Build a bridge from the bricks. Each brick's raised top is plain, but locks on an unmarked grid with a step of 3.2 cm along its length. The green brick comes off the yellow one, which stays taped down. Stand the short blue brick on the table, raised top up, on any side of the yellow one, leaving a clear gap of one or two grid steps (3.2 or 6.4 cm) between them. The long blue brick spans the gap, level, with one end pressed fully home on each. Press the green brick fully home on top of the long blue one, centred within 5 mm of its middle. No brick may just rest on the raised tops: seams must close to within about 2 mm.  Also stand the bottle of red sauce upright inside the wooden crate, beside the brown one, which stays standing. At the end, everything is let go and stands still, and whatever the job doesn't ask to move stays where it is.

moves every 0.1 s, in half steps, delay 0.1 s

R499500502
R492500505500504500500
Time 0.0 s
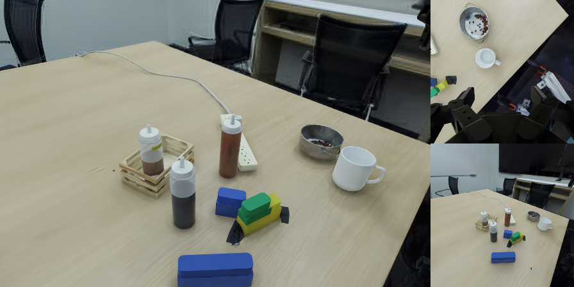C535 R601534374500600499600500495085

R486500512500510500500
R474502519500514500500
R466504526500518500500
R456506530500522500500
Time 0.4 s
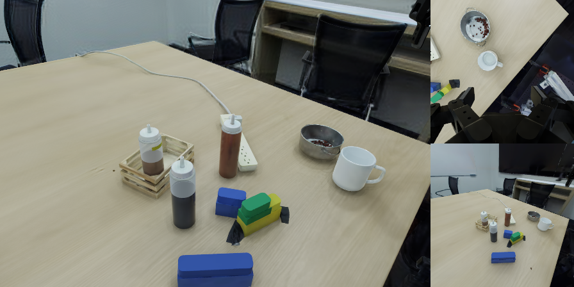C535 R597534377500600499599500488085

R447508533500528500500
R439510535500530500500
R429514536500534500500
R422518537500536500500
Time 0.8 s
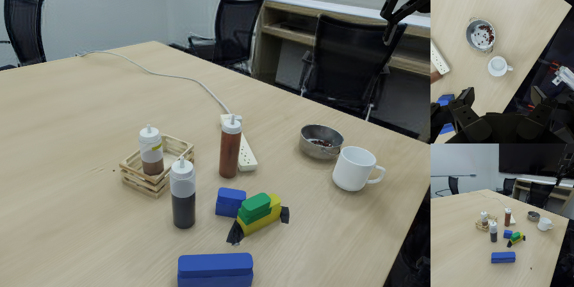C535 R585536385500600500594500467085

R412524538500538500500
R406530534500538500500
R400536530500540500500
R394542524500542500500
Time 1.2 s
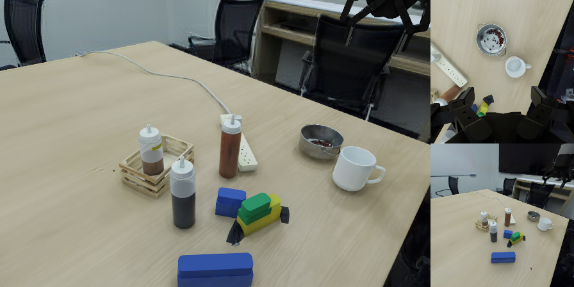C535 R570541390500600500585500448085

R389546521498542499500
R386550515498542499500
R385554508500540500500
R386560499500540500500
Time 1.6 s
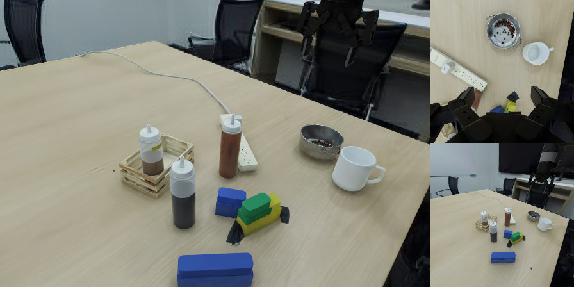C535 R547551394500600500567500425085

R389562493500538500500
R392562488500538500500
R400562484500534500500
R408560479500532500500
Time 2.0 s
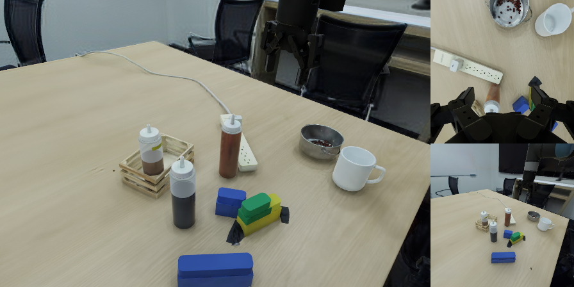C535 R530560393500600500550500413085

R416558477498530499500
R426554476498526499500
R436548478498522499500
R450540479500518500500
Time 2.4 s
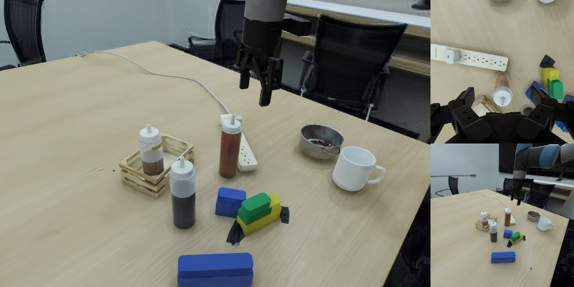C535 R516570389500600500535500406085

R464530483500514500500
R479520488500508500500
R491510495
R497504498
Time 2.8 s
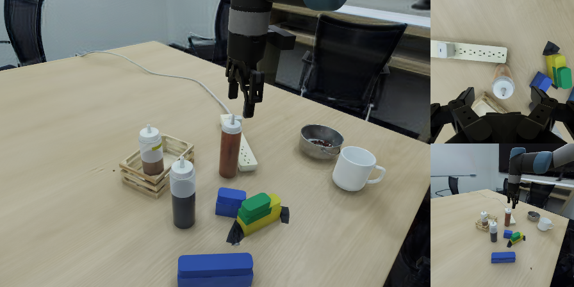C535 R512573387500600500529500404085

R499504497
R499504497
R500504496
R500504496
R501504498
R501504498
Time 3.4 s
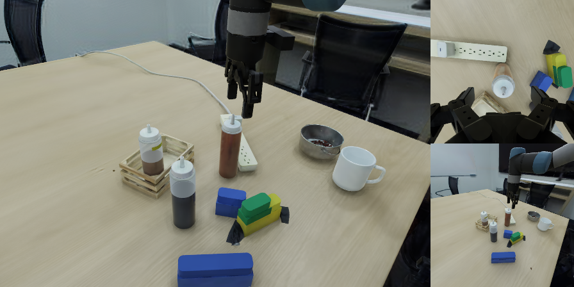C535 R511573387500600500529500404085

hold
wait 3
R497512498500500500493
R492522498500500500493
R489530495500500500494
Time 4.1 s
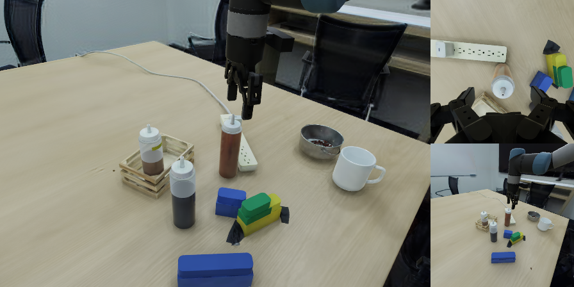C535 R511575386500600500529500404078

R489530495
R489532495
R487532494
R487530494
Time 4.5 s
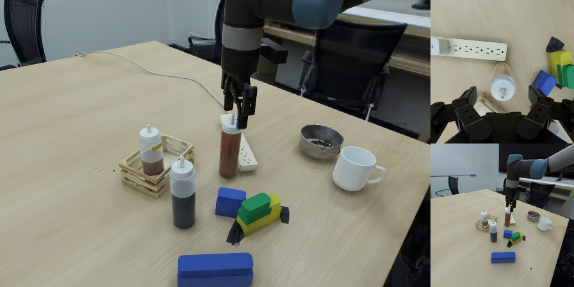C535 R508581385500600500529500404078

R492530498500500500491
R497532501500500500491
R500534500500500500492
R500534500
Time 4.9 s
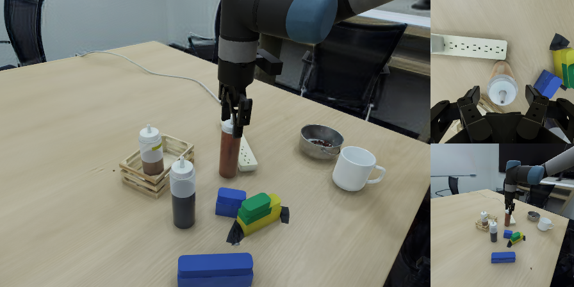C535 R508587385500600500529500404069

R500528500
R499518502
R499510502
R500504500500500500460
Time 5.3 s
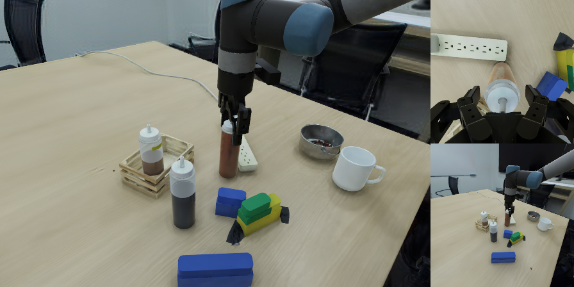C535 R508590385500600500529500404069

R500502500500500500460
R499500502500500500460
R499498502500500500460
R499498502502500501460
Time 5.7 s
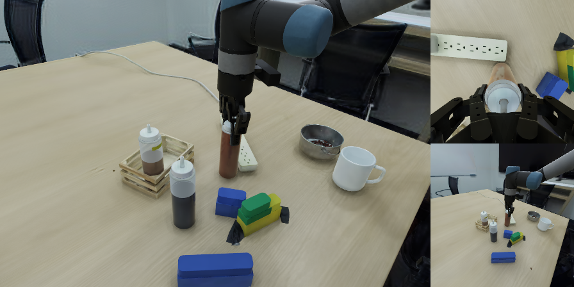C535 R508591385500600499529499404045

R499498502502500501460
R499490502502500501460
R500482500
R500452500
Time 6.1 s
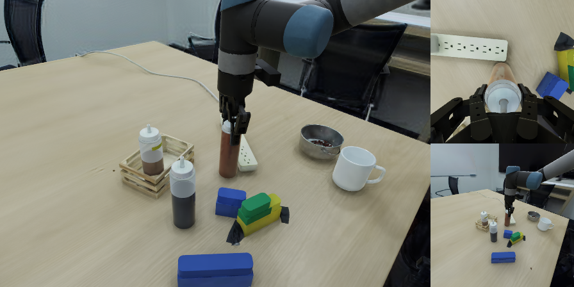C535 R508590385500600500529500404045

R497426501
R496406502
R496406502
R496436502
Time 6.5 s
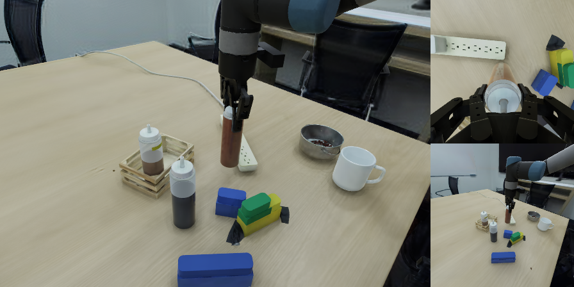C535 R508576385501600500529499404045

R496466502
R496488502
R496490502
R499492502
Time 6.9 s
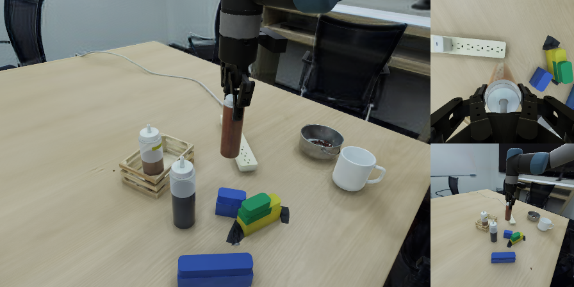C535 R508574385500600500529500404045

R500496500
hold
hold
hold
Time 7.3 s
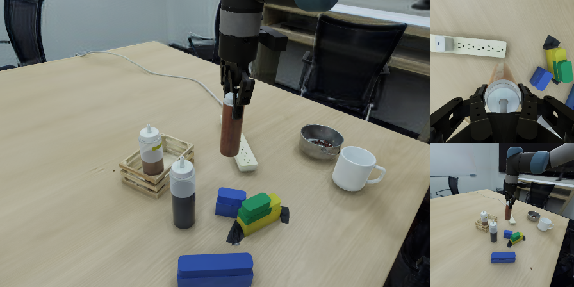C535 R508573385500600500529500404045

R491498504500498500490
R463496510500492500490
R428492519498484499490
R397494524498474499490
R378496524498468499490
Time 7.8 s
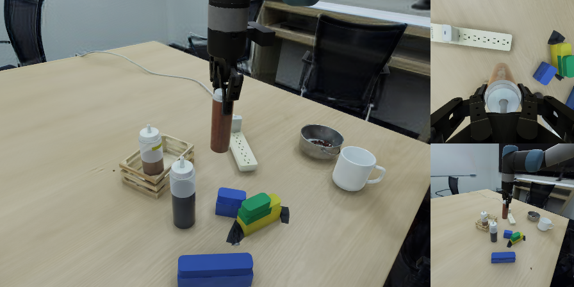C535 R494571389500600500539500408045

R370502517500466500490
R374506510500468500490
R391510502500470500490
R415512497499474497490
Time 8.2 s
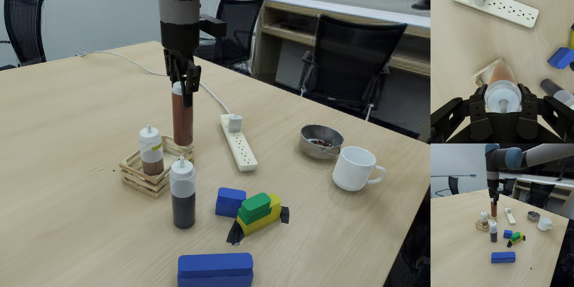C535 R474570391499600501554501416045

R447514496499482497490
R476512497498492499490
R496510500
R500508500
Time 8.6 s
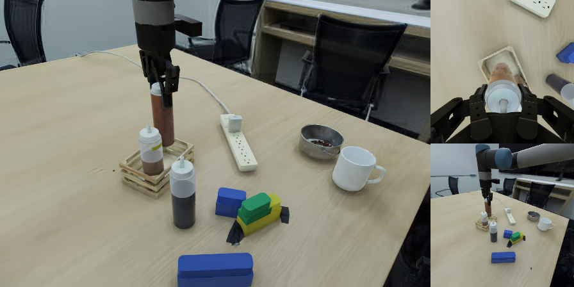C535 R467571390500600500559500419045

R502506501
R502506501
R502504501
R502504501
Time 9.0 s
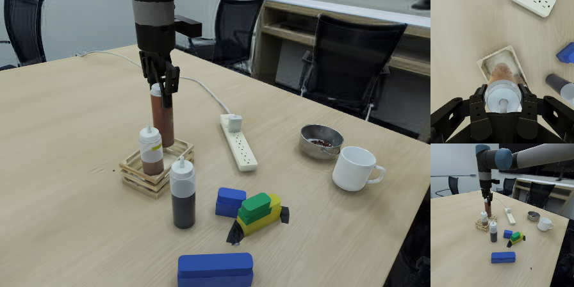C535 R468572390500600500560500420045

R502504501
hold
R498534503
R498592508
R497616510
R500576504
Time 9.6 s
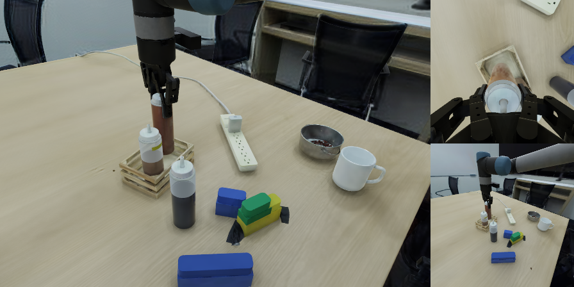C535 R467584391500600500560500420045

R499524502
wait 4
R500506500
R500514500
R500514500
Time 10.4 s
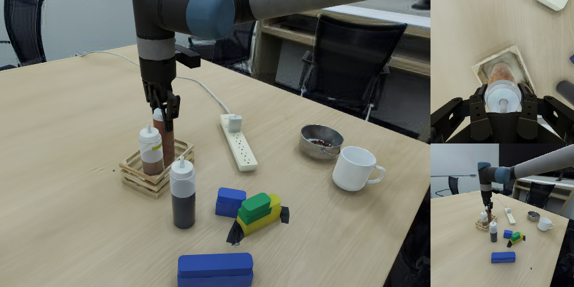C535 R467588391500600500560500420045

R500512500
R500506500500500500527
R502504501500500500527
R502502501500500500527
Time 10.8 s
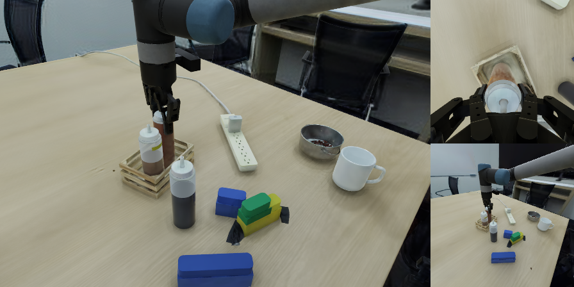C535 R467589391500600500560500420058

R500500500501500498520
R500466500500500500509
R500432500
R500406500
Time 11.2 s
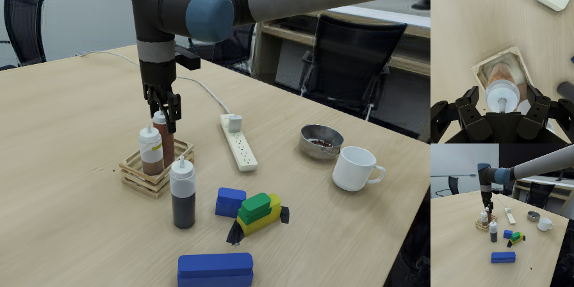C535 R467585391500600499560499420072

R498400499
R498398499
R498398499
R497428501502500501480
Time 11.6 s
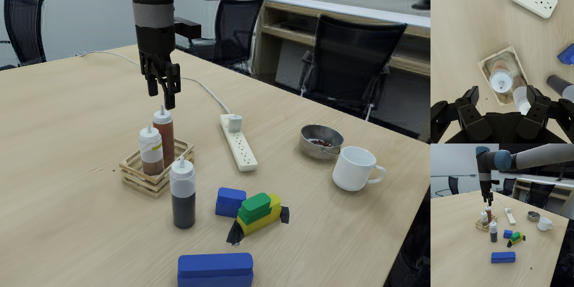C535 R467569391500600499560499420072

R498460499502500501480
R500486500502500501482
R499488497
R499490497
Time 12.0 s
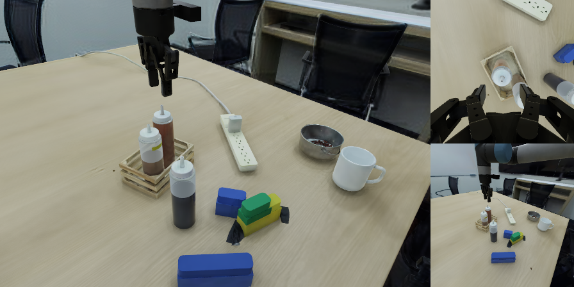C535 R467565392500600500560500420052

R499490497
R499490497
R500492500
R500496500
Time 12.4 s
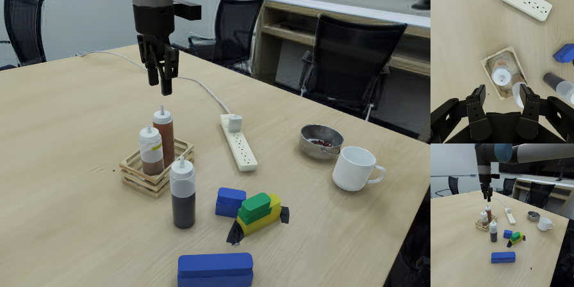C535 R467564392500600500560500420052

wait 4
R502502497500502500500
R507510488500510500500
R517520473500520500500
R528532458500530500500
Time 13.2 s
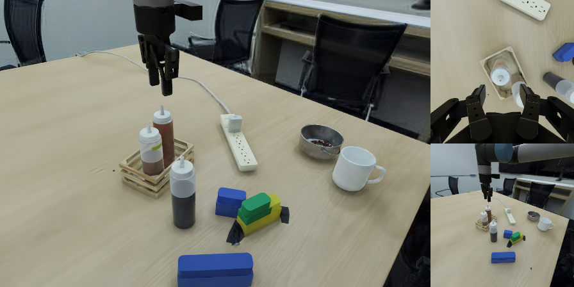C535 R469566389500600500553500416052

R539542447500538500500
R553550436500544500500
R564554426500548500500
R573558418498550499500
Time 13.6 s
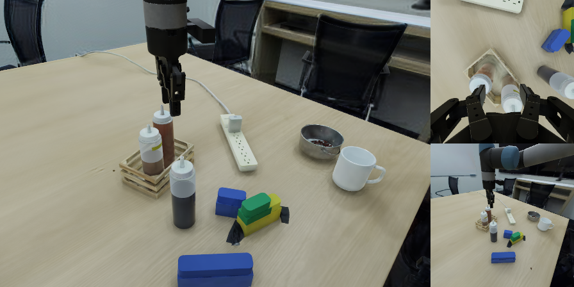C535 R479575377500600500529500404052

R580560415498552499500
R586558416500550500500
R587554419500548500500
R582548426500542500500
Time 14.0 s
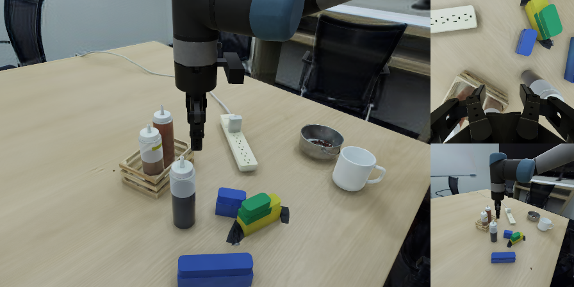C535 R493583364500600500501500400052

R573542437500538500500
R558534451500528500500
R538520469500518500500
R517510484500508500500
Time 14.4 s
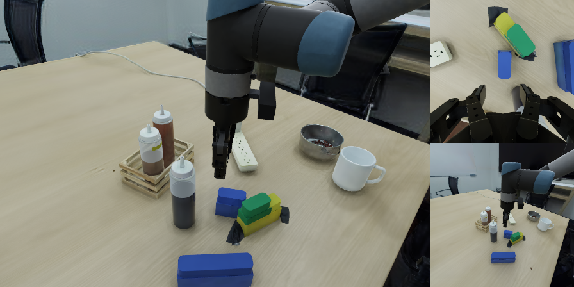C535 R504589354500600500482500402052

R505504496
hold
R501504498
R501504498
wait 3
R500514500
R500526500
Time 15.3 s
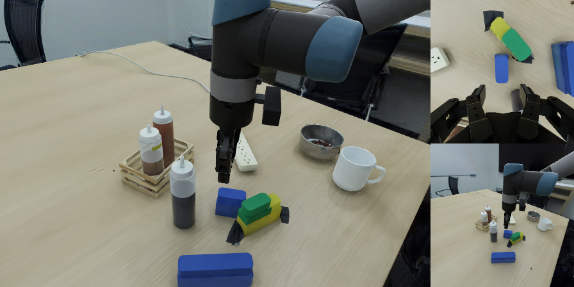C535 R504590354500600500481500402052

R500536500
R500536500
R500536500
R502534501
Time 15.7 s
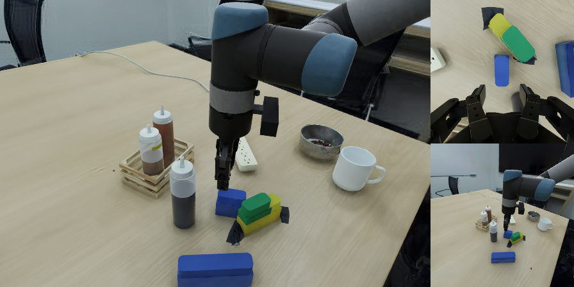C535 R504596354500600500481500402052

R502534501
R500536500
R500536500
R502538501
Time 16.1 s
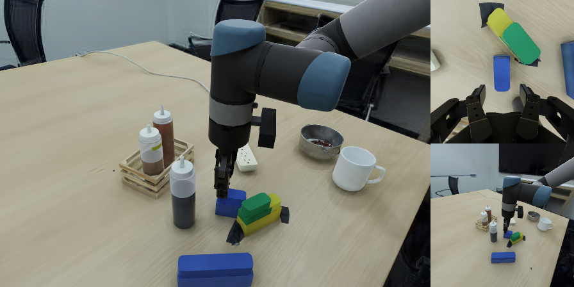C535 R504602354500600500481500402052

R502536501
R500536500
R500534500
R502536501
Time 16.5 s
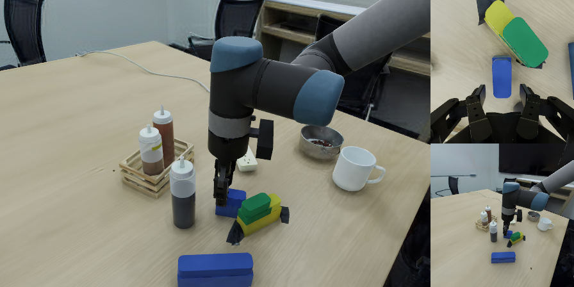C535 R504607354500600500481500402052

R502536501
R502532501
R502522501498500499494
R503514499498500499494
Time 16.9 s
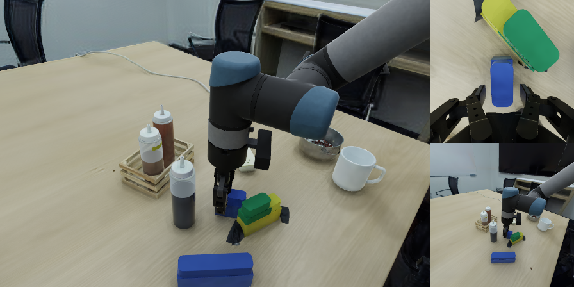C535 R504613354500600500481500402052

R502508501498500499460
R502504501500500500460
R499502502500500500460
R499502502500500500470
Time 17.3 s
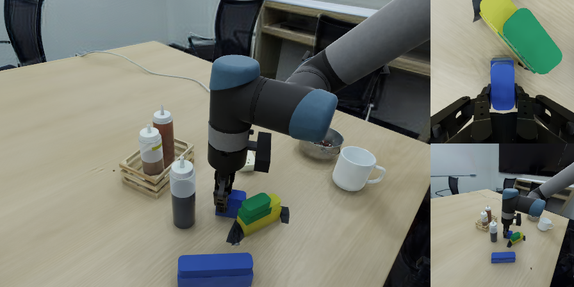C535 R504613354500600500481500402029

R499500502500500500471
R502500501500500500471
R499492502500500500471
R497484505
R495470509
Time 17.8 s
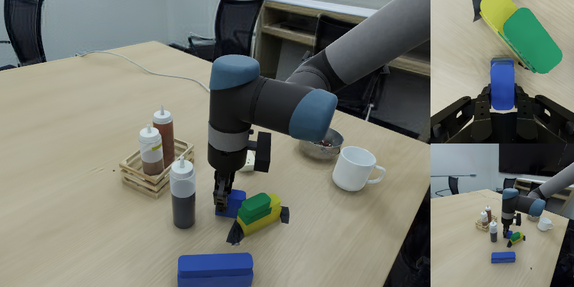C535 R504613354500600500481500402029

R493460512
R495428509
R494402506
R496382502
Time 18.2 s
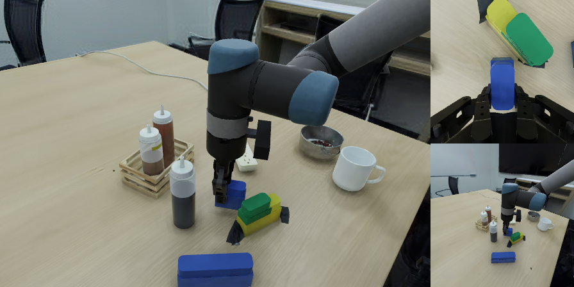C535 R504602355501600499480500402029

R495380504
R498420503
R496462502
R496494502
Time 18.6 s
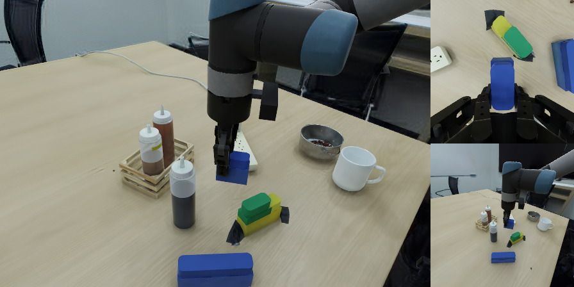C535 R503588355500600500480500402029

R498494503
R499494502
R499494502
R497496501
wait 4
R503500502500498500490
R516508508500492500490
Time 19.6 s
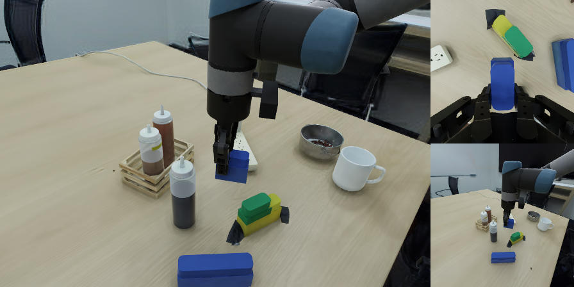C535 R503588356500600500482500402029

R537518516500484500490
R557528521500474500490
R574534524500466500490
R586540524500462500490
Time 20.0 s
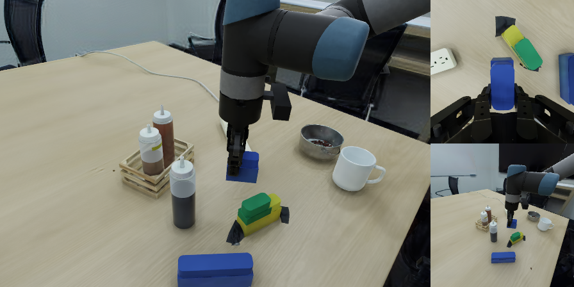C535 R512592359500600500495500400029

R598542524500458500490
R602544520500456500490
R607542513500454500490
R604542507500456500490
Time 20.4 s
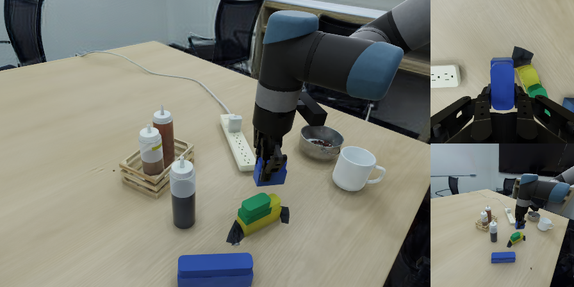C535 R532600363500600500527500404029

R598536501500460500490
R588532497500464500490
R574526494500470500490
R557520495500476500490
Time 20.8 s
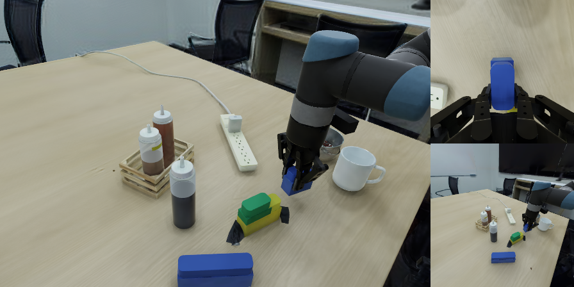C535 R547606362500600500547500412029

R536514494498486499490
R518506497498494499490
R505502499
hold
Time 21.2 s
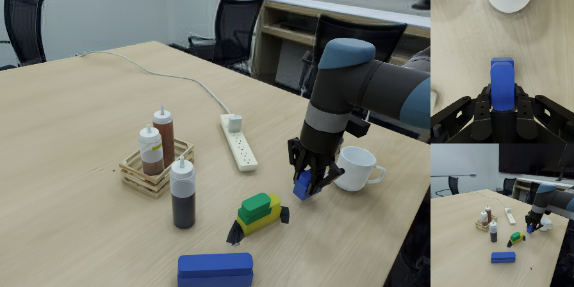C535 R550607362500600500551500414029

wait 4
R501514498
R501526498
R501534498
R501534498
